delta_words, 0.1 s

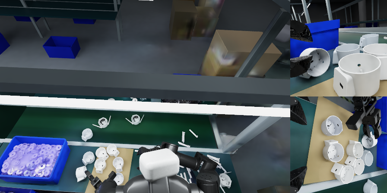R -41 1217 341, -66 75 -5, -5 2 100, 92. L -422 1280 272, -76 33 57, 18 93 -31, 31. Camera 1383, 2 77 63, 100 -2 0

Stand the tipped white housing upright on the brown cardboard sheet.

R right 0 tipaway 0 L left 2 down 4 away 1 tipaway 0 open 1
